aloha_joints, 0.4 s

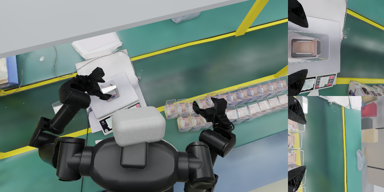R joints 18 -6 -29 -154 19 70 60, 379 -344 246, 81 20 -56, 25 -97 2, 92. L joints -16 43 -15 -134 -14 78 -75, 425 196 210, 29 -49 -82, -86 -51 -1, 92. Camera -33 -26 1284, 37 1 -93, 5 -100 1
[-0.272, 0.753, -0.257, -2.332, -0.246, 1.360, -1.310, 1.00, 0.318, -0.113, -0.504, -2.694, 0.326, 1.221, 1.049, 1.00]

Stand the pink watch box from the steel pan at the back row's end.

[-0.091, 0.661, -0.048, -2.320, -0.195, 1.154, -1.285, 1.00, 0.318, -0.113, -0.504, -2.694, 0.326, 1.221, 1.049, 1.00]
